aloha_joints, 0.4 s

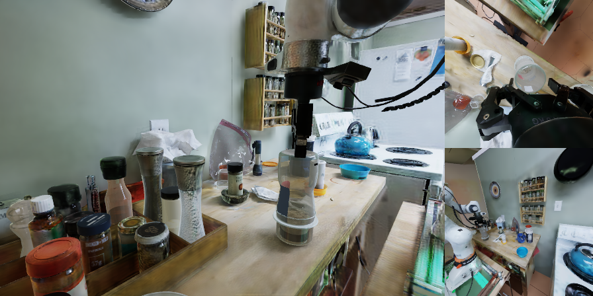R joints 5 -27 38 -151 21 129 -4, 293 270 199, 1 1 -100, -51 86 0, 87. Camera 79 723 301, 68 -70 -19, -72 -70 0
[0.088, -0.479, 0.660, -2.642, 0.360, 2.250, -0.071, 1.00]

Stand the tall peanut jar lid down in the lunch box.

[0.100, -0.568, 0.599, -2.548, 0.341, 2.051, -0.079, 1.00]
